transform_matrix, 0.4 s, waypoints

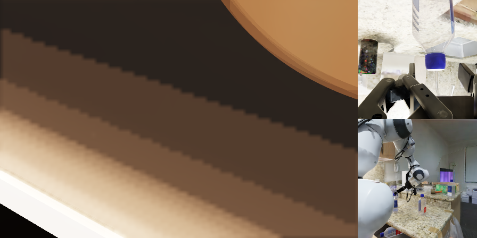R 471 363 186, -44 74 -51, -86 -51 1, 62. Camera -23 871 741, 40 -67 -63, -86 -51 0
matrix: 0.252 -0.861 -0.442 0.471 -0.447 -0.508 0.736 0.363 -0.858 0.012 -0.513 0.186; gripper: 0.062

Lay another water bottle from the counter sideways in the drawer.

matrix: 0.262 -0.868 -0.423 0.462 -0.462 -0.497 0.734 0.374 -0.847 0.003 -0.531 0.170
